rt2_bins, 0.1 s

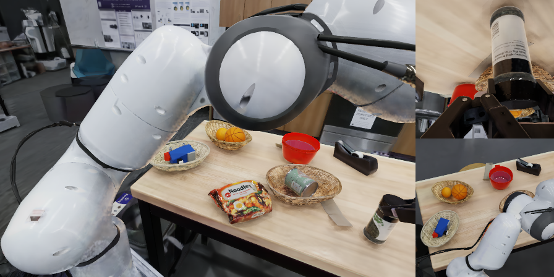R 426 -486 122, 38 60 -71, -84 54 1, 49. Camera -109 -322 497, 73 48 -49, 56 -83 2

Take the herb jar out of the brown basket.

0 128 127 126 128 129 128 231
